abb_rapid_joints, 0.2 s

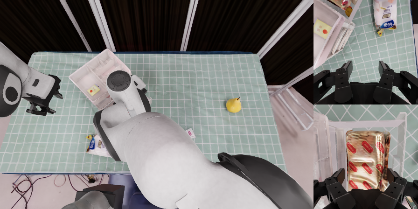R joints 64 21 -22 -125 13 154 27, 459 146 122, 16 9 -98, -62 -76 -17, 79. L joints 4 -25 15 -147 7 122 68, 379 382 284, 0 0 -100, -98 17 0, 50. Camera 178 -7 869, 36 2 -93, 8 -100 1
T_ROB_R: MoveAbsJ [64.0,21.2,-22.0,-124.8,12.8,154.4,27.4], vmax, fine, tool0;
T_ROB_R: g_MoveTo 79.3;
T_ROB_L: MoveAbsJ [3.6,-25.1,15.5,-146.6,7.3,122.1,68.5], vmax, fine, tool0;
T_ROB_L: g_MoveTo 49.9;

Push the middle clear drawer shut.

T_ROB_R: MoveAbsJ [66.3,16.0,-24.5,-127.2,8.6,152.1,30.2], vmax, fine, tool0;
T_ROB_R: g_MoveTo 79.1;
